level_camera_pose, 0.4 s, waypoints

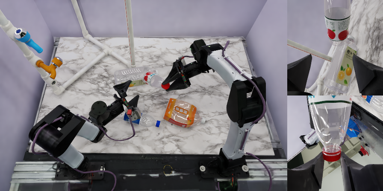R 95 732 462, -90 38 -22, 44 80 -40, 31. L -43 797 475, 77 -6 63, 40 82 -40, 80. Camera 957, 0 87 49, 100 0 0
R524683365410538478544580460031 L489699369577494563540582460080

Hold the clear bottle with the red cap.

R524680366409535478541582461000 L490697369578491562541583461080
